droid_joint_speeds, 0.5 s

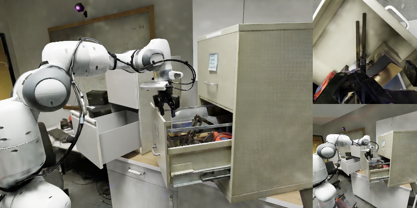R joints 4 -1 -18 -94 -2 98 -6, 556 -147 401, 7 -5 -100, 14 99 -4, 60. Camera -174 -568 662, 81 54 -24, 54 -84 -6

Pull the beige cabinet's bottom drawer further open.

[0.03, -0.24, 0.10, -0.25, -0.08, 0.04, 0.17, 0.28]
